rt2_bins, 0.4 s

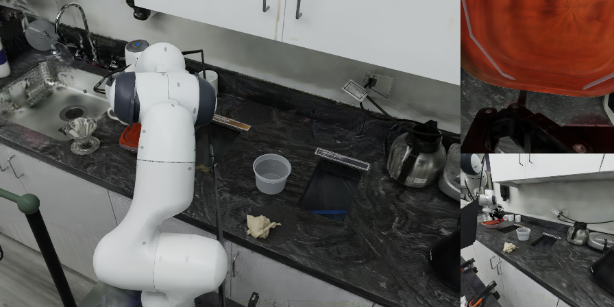R 592 468 39, 18 13 -98, -34 94 6, 88. Camera -344 -322 986, 65 33 -68, 46 -89 0

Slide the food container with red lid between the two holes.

0 91 131 128 128 130 188 0
